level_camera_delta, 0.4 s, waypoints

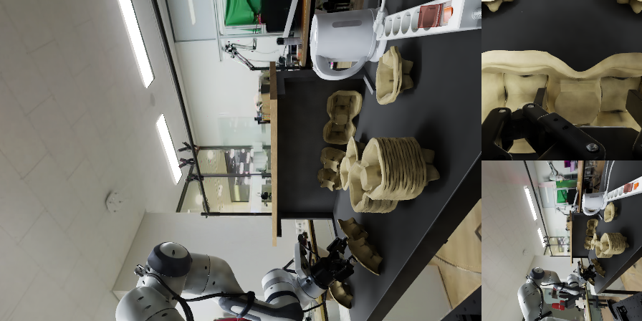R 902 249 140, -37 62 -69, -89 -4 45, 84. Camera 298, 99 -11 -13, 11 99 0

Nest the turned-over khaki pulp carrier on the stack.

R505514493498499497501
